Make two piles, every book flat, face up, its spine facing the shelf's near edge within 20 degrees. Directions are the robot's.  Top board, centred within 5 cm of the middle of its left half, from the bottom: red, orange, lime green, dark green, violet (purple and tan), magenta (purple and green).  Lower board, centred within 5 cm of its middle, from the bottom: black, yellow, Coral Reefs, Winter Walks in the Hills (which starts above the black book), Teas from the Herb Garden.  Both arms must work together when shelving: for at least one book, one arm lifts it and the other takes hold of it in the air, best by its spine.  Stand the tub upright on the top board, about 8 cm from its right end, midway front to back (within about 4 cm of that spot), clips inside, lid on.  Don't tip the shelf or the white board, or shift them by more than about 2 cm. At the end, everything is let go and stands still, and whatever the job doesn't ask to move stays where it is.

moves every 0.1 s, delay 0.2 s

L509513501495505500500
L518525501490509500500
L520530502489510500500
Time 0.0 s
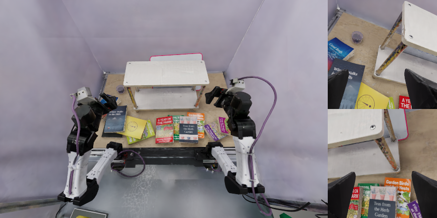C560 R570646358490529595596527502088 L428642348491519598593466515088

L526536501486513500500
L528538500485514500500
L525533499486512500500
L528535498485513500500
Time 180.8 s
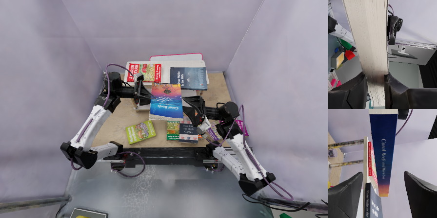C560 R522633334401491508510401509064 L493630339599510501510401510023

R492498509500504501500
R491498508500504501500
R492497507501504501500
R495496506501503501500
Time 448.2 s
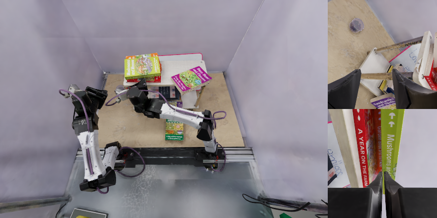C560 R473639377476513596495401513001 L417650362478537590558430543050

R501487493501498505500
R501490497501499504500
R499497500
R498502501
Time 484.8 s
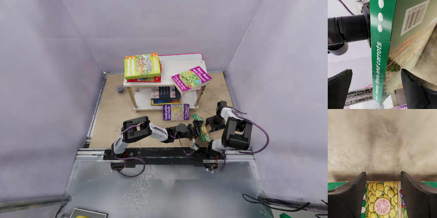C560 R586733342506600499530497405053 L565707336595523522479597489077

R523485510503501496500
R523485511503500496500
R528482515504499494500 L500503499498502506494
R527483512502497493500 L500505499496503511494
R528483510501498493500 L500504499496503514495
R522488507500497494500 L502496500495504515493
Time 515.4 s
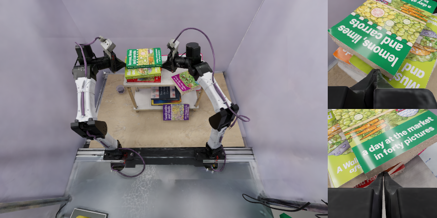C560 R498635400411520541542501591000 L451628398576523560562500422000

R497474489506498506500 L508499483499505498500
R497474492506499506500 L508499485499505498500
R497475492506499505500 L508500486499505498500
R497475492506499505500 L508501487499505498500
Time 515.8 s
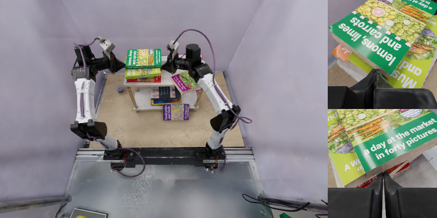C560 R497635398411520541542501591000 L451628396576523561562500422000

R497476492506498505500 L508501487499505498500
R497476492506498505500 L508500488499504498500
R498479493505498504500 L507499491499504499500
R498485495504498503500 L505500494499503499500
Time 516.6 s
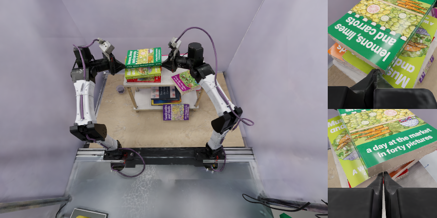C560 R498629397410514542542497591000 L451627394578522559561500420000

R497502498 L503501498
R497502498 L503501498
R497502498 L503501499
R498502498 L503501499
R498502499 L503501499
R499502497 L501501498
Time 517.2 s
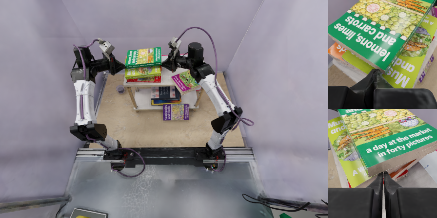C560 R497628397410514542542497591000 L451627393578523559561499420000

R499503496 L500502496
R500504494 L499503494
R501505493500500500500 L498504493500500500500
R502506491 L497503492
R503506491 L496501491
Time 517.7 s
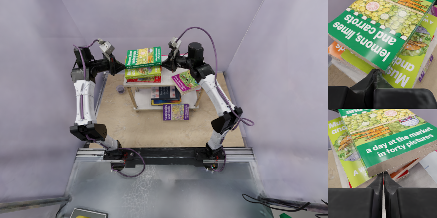C560 R497628396410513541541497591000 L451629393578523558560498420000

R505504493 L493500493
R507505496 L490500495
R509505498 L488500497
R511506499 L485500498501497501500
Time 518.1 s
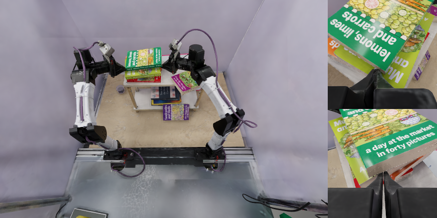C560 R498628393409512540540497592000 L452629390580523556558497419000

R513506500499503499500 L484500499502496502500
R515506501499504499500 L483500499502496502500
R521503501499505498500 L478498499502495503500
R525501502499506498500 L475497499502494503500
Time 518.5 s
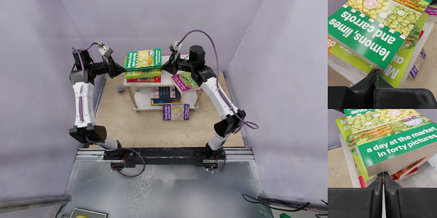C560 R498629390408512537537497593000 L451629388582522554556496417000

R524502503499506498500 L475497500502493503500
R525505504498507498500 L475495502503493504500
R524511507497507497500 L477494503504493504500
R523516510495507496500 L476493504504493505500
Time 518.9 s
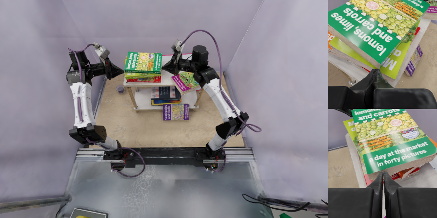C560 R500625387407509536536495593000 L449629386582522552555494417000

R522518512495507496500 L476495506504493505500
R522519511494508495500 L475496506503493505500
R522519509494508495500 L476499508502493504500
R520518510494508495500 L478502510501492504500
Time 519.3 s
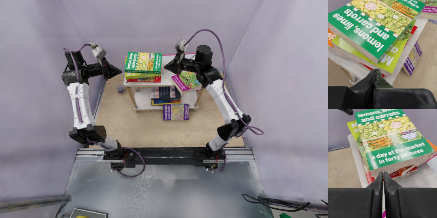C560 R503623386407508535535495594000 L446626383583520552554496416000

R518520510494508495500 L480504511501492504500
R516523512493508495500 L482503512502492504500
R515524513493508495500 L482503512502492504500
R515524514493508495500 L482503512502492504500
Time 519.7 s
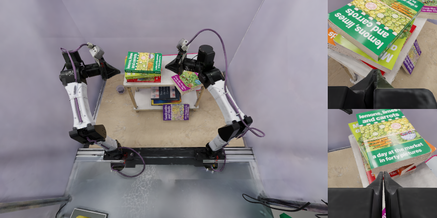C560 R504621385407507535535494593000 L445626383583520552554495416000

R515523514493508495500 L482503513502492505500
R514521512494507495500 L484503512502493505500
R510516508496505496500 L488503511501494504500
R505510505498504497500 L492502508501496503500
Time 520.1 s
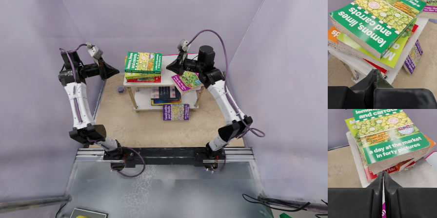C560 R506625387408510538538497593000 L443626384581521555557497418000

R502504503 L495500504501497502500
L498498502
R500497500 L500497501
R499496499 L501497500
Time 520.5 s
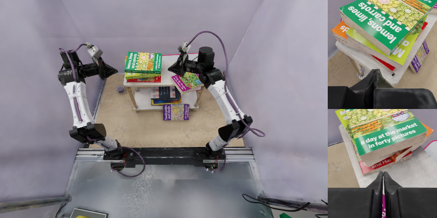C560 R508628388410514541541499591000 L440628385578523558560498420000

R499496499 L501497499
R499496499 L501498499
R499496499 L502499499
R499497499 L502499499
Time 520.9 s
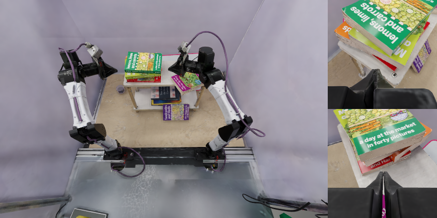C560 R508628388410514541542498591000 L440627386578523558560499420000

R499497499 L502499499
R499497499 L502500498
R499497499 L502500498
R499497500 L502500498
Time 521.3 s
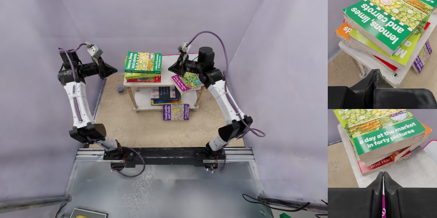C560 R508628388410514541542498591000 L440627386578523559560500420000

R500497500 L501500498
R500497501 L501500498
R500497501 L501500498
R500498500 L501500498
R510498489499499500514 L501500498
R520499478498498499509 L501500498
R530500468497497499508 L501500498
R525506471495497498500 L501500498
R523513470493496498507
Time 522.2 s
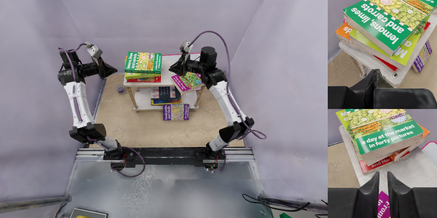C560 R511625386410512542542496591010 L440627386578523559560500420000

R521522471491495497508
R527529469488496496506
R521525476489496496500
R520522471491496497508
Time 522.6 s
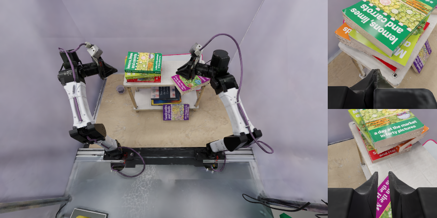C560 R520623377410512542541495591015 L440627386578522558560500420000

R520524468490495498508
R526529465489496498506
R519525472489496498500
R517527471490495499511
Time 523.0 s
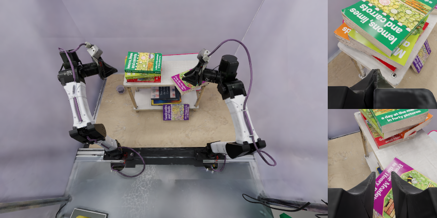C560 R529625368410514542542497591023 L440627386578523558560499420000

R517533471489494499511
R524540470487495500508
R517533475488495500500
R513537477488494501511
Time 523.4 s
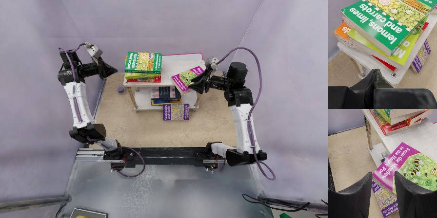C560 R536629360410516541542498591034 L440627386578523558560499420000

R511544480488493502511
R515555482486494503508
R512543487487495503500
R507541490489494504509
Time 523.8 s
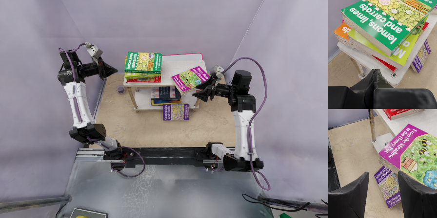C560 R541635355410518540541500591045 L440627386578523558560499420000

R505543493490493505509
R508554497488494506507
R506543497489495505500
R504541498490495506508
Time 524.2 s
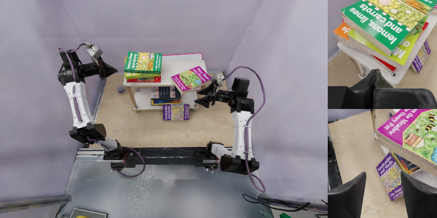C560 R545646353410520538540504592054 L440627386578523558560499420000

R503542499490495506508
R505550500489495507506
R503540499489496507500
R503540499490496508508
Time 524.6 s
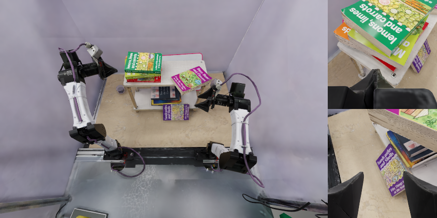C560 R548660355409522536538508592062 L440627386578523558560499420000

R502540497491496508508
R504546498491496509506
R502538497490497509500
R502537497491497509509
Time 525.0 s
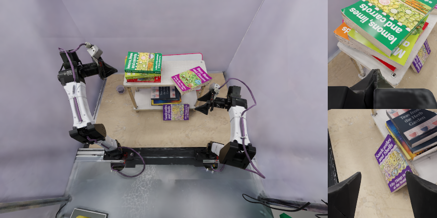C560 R551670357409522534537511592069 L440627386578523558560499420000

R501536496492497510509
R502543497491498510506
R500536495490499510500
R500534494492499510500
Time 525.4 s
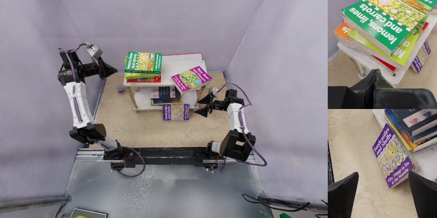C560 R553684359408523531535515592078 L440627386578523558560499420000

R501533497495499510500
R503542498493500510500
R500534495492500510500
R500532495494500510500
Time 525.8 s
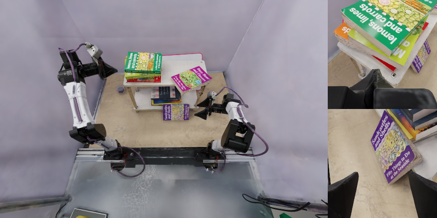C560 R555696360407522529534520592078 L440627386578523558560499420000

R501532496495501510500
R502538496493501511500
R500531494493502510500
R498524494495502509500
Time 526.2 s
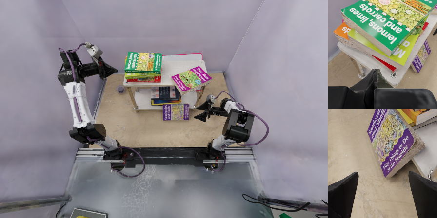C560 R557708360406521528532523592078 L440627386578523558560499420000

R498518494495502509500
R498518495494503509500
R498518494492503510500
R497512494494503509500
